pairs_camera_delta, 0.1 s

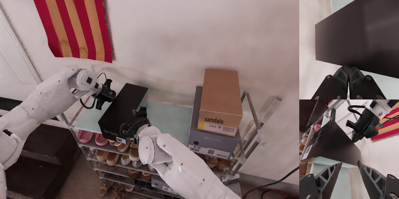R -66 71 693, -39 -29 88, 18 -96 -23, 42. L -180 6 823, 33 34 88, -30 92 -24, 0. Camera 859, 0 -73 -68

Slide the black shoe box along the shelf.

R: position x=+0 y=+0 z=+0 grip=-1 | L: position x=-8 y=-1 z=+1 rotation rx=-0.2 ry=+0.1 rz=-0.2
